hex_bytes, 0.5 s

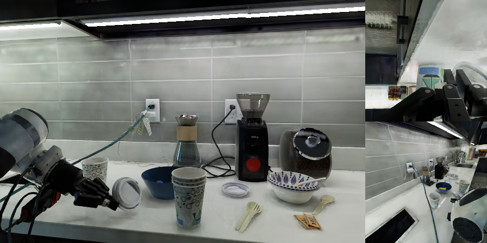R -180 271 573, 87 49 -1, -1 2 100, 5. Camera 319, 0 10 100, 100 1 0

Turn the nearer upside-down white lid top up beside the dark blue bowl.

80A805800800800800FFF
